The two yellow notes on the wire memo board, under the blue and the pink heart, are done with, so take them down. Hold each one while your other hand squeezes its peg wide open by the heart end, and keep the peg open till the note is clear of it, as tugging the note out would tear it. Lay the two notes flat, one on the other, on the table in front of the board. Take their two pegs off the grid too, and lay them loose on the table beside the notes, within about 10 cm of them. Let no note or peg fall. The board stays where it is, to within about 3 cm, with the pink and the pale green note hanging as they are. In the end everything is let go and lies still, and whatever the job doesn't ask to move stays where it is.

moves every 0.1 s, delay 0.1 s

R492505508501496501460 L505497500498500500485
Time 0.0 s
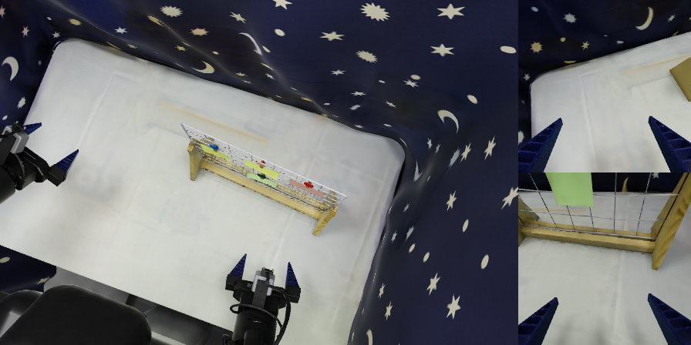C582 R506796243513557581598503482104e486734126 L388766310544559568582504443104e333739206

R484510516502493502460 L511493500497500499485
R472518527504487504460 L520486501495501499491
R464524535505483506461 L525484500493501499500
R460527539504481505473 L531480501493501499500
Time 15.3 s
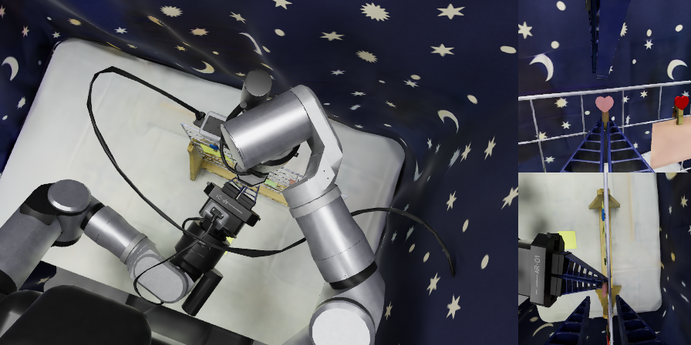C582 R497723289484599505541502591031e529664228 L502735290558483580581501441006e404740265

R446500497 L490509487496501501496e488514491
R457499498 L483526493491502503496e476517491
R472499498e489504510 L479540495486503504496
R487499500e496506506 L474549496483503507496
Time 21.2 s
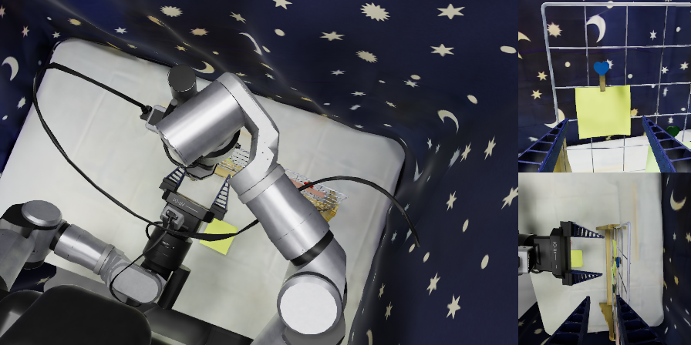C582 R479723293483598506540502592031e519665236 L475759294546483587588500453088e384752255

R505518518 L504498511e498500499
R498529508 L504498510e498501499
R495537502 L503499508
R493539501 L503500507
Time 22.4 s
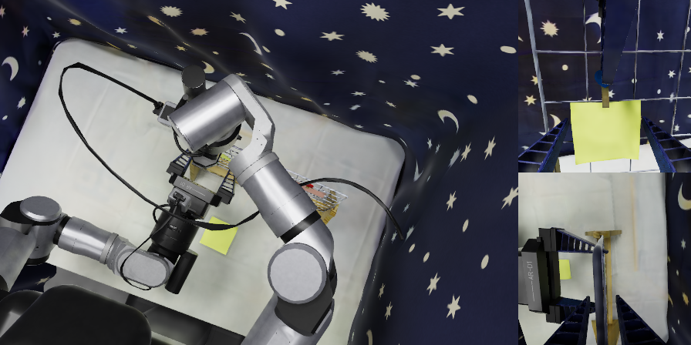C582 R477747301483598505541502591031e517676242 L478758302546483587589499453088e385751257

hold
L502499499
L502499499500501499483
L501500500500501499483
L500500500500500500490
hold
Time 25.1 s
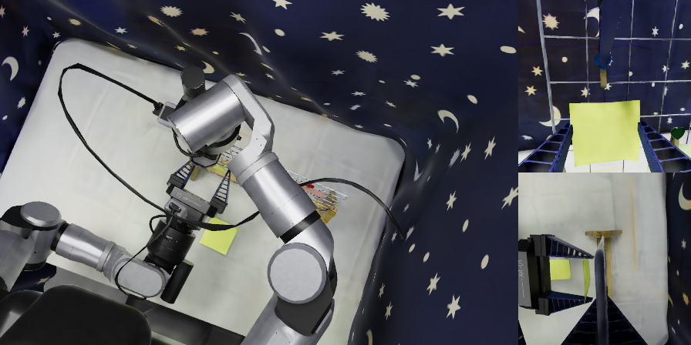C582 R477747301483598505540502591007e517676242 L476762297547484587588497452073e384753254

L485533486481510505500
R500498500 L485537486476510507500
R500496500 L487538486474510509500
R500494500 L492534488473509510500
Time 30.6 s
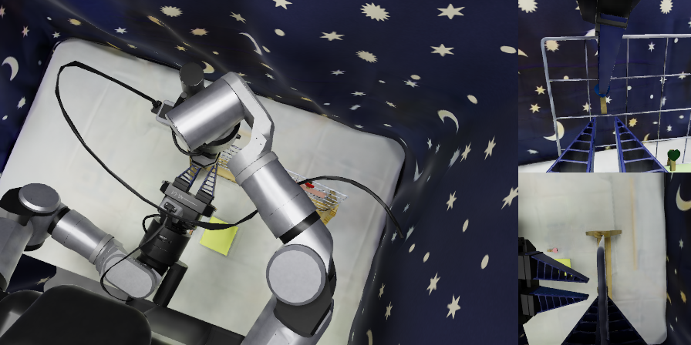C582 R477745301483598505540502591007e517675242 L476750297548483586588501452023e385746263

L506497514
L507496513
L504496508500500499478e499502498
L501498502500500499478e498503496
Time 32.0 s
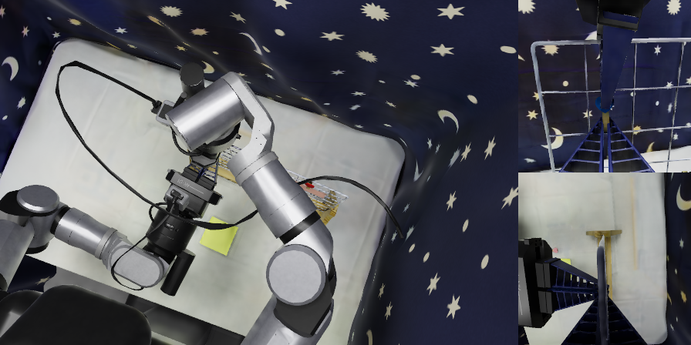C582 R477745301483598505540502591010e517675242 L478748302546483587588500453006e386747262

R501500500500500500519
L500498501
L500498501
hold
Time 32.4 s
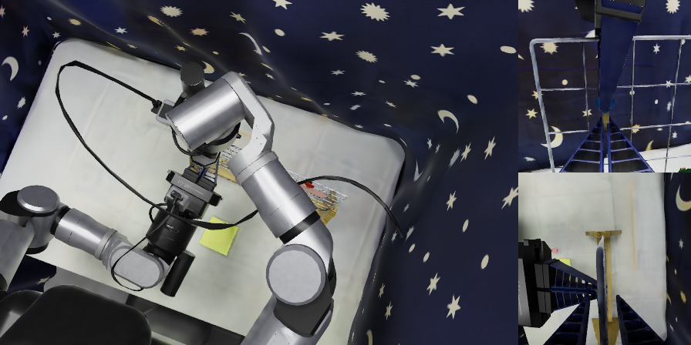C582 R477745301483598505540502591032e517675242 L479749302547483587588501453006e386747262

hold
R503488499
R505476498
R506463499 L496498492
R507458498 L493496484
R506460497 L490504482497501501496
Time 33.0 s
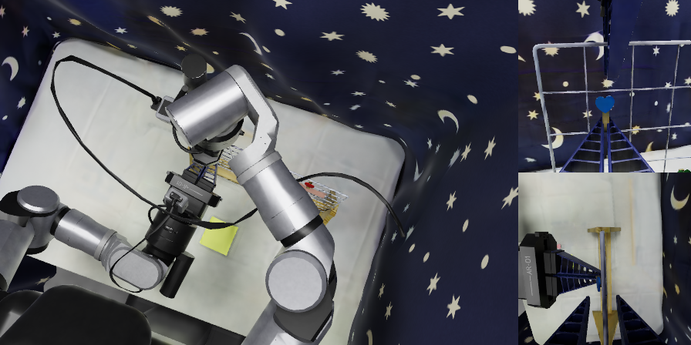C582 R480734300484599505540502592032e516670240 L478747300546482587588500453006e385747261

R504465496 L490511485494502502496e484510486
R495476483 L485525488487503504496e475510485
R488484471 L482536489481503506496
R486491470 L480545488476504509496
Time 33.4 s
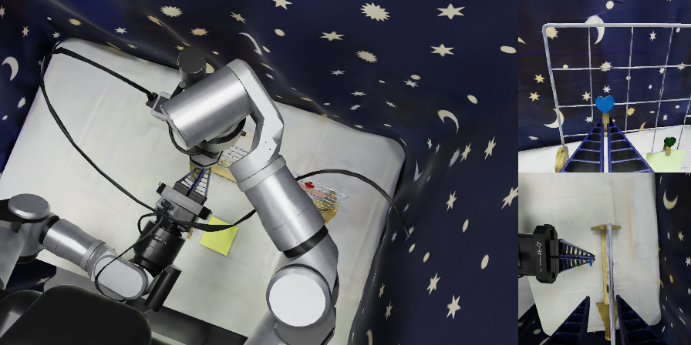C582 R480722295483598505541502591032e517664238 L473755294550497587587498450006e378750258

R488493475 L480550487473505510496
R493497486 L482548488473504510496
R498499495 L485545489474503511496
L488543490474501512496e494499499
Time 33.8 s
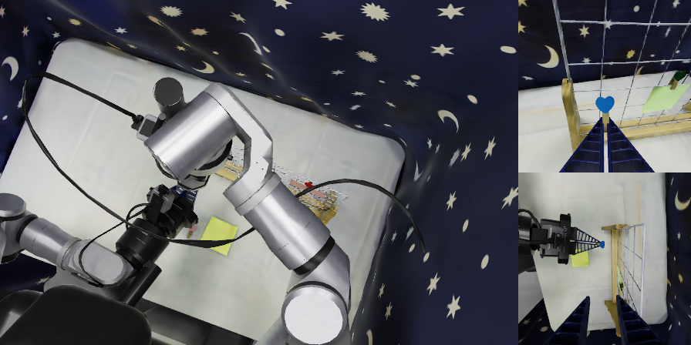C582 R476719287483598505540502592032e521662234 L466776289552538576584491447006e369748258

L489543490473500514496e502501500
L492542487473498514496
L493541489474497516496
L496540486475497517496
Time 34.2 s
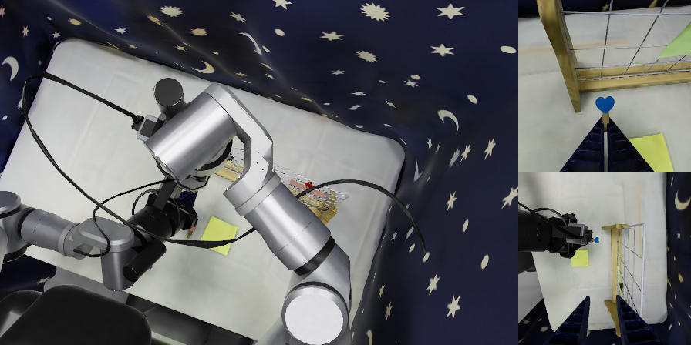C582 R476719287484598505540502592032e521662234 L461795282540575553586489450006e371748259

L497539485476496518496
L498534483479495518496
L498528484482495516496
L499523488488497511496
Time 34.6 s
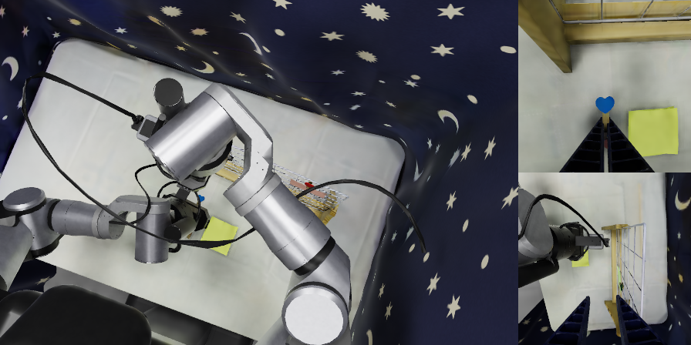C582 R476719287483598505540502592032e521662234 L461809275519594528590494457006e384748261

L498520494493497508496
L498518497497498504496e508494506
L499516500e502493508
L496510502
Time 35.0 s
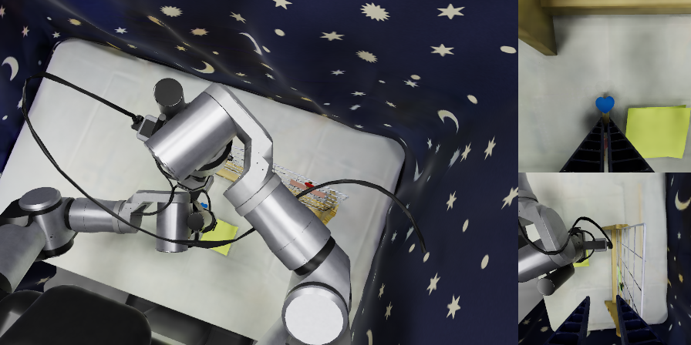C582 R476719287483598505540502592032e521662234 L461818271508598516592499461006e392747261

L497504500
L498501501
hold
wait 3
L500501500500500501519
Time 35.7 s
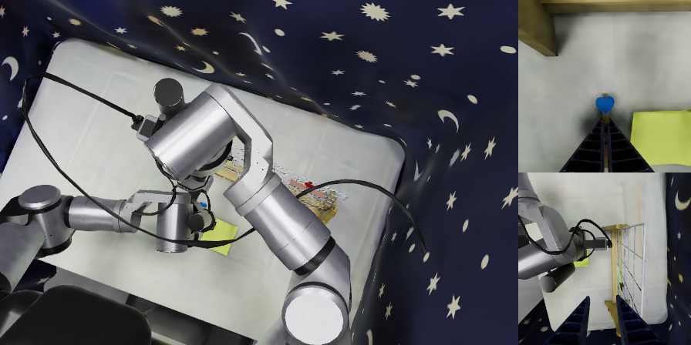C582 R476719287483598505540502592032e521662234 L460820272507598516592500461006e392746262

L500500500500500500519
L501500499500501500513
hold
hold
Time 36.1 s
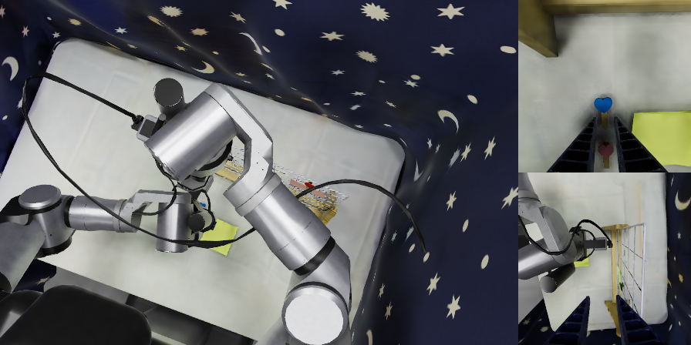C582 R476719287483598505540502592032e521662234 L460820272507598516592500461023e392746262

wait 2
L500489499
L499479498
L495467501
L489462501e490483519
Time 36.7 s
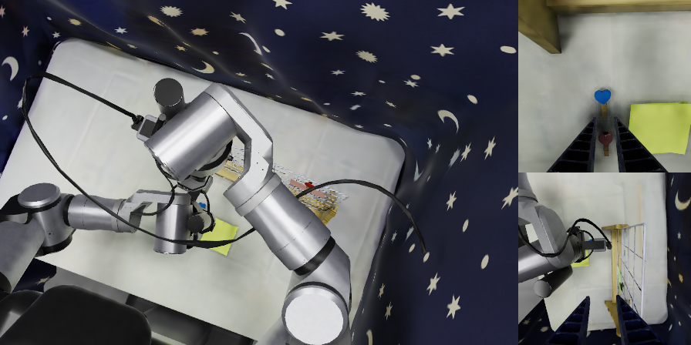C582 R476719287483598505540502592032e521662234 L459814271506599516592501460023e392745264

L489467502e490480521
L490475503
L494487501
L499495502
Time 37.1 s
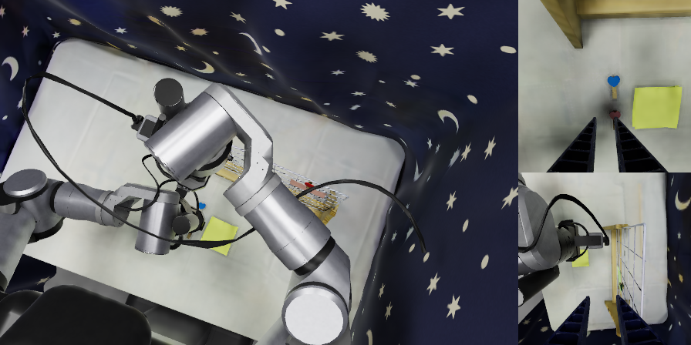C582 R476719287483598505540502592032e521662234 L455803271507599516592500460023e389740269

L500499502
L500499502
hold
hold
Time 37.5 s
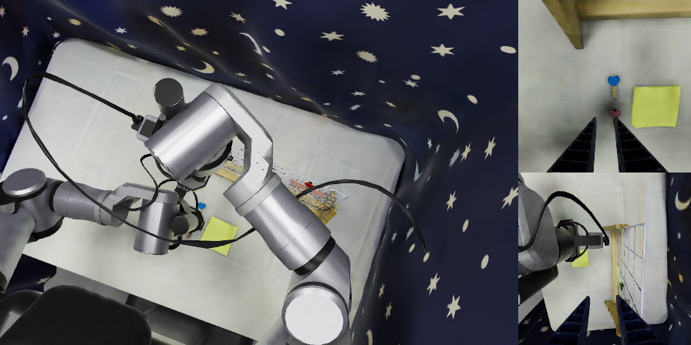C582 R476719287483598505540502592032e521662234 L455803271507598516591500460023e389739270

hold
hold
hold
hold
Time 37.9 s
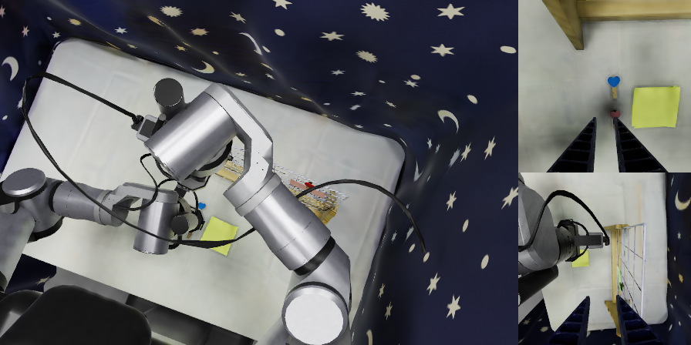C582 R476719287483598505540502592032e521662234 L455802271507598516592500460023e389739270

hold
hold
hold
hold
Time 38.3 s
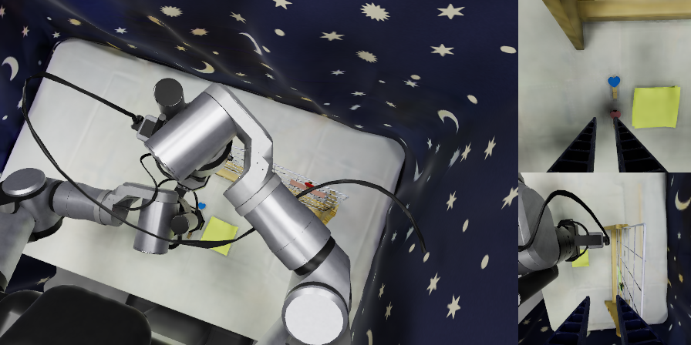C582 R476719287483598505540502592032e521662234 L455802271507598516592500460023e389739270

done
